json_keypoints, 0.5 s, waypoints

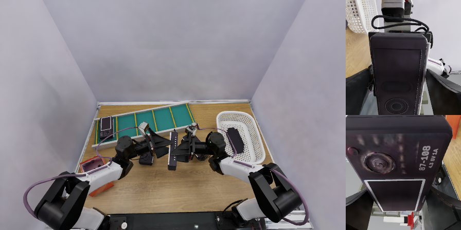R 233 -22 234, 9 100 3, 11 2 -99, 76. L 276 -5 238, 34 -94 1, -8 -2 100, 86. Camera -66 -8 887, 62 -3 -78, -5 -100 -1
{"right": {"points": [221.7, -141.4, 229.8, 227.4, -23.1, 281.2, 238.3, -21.0, 186.1]}, "left": {"points": [234.9, 107.3, 236.1, 271.8, -6.2, 290.4, 280.7, -4.4, 184.8]}}

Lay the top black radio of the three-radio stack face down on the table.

{"right": {"points": [221.5, -141.4, 229.6, 228.1, -22.9, 273.2, 237.2, -21.2, 193.6]}, "left": {"points": [228.0, 95.8, 236.6, 263.9, -18.1, 291.0, 273.2, -16.1, 185.2]}}
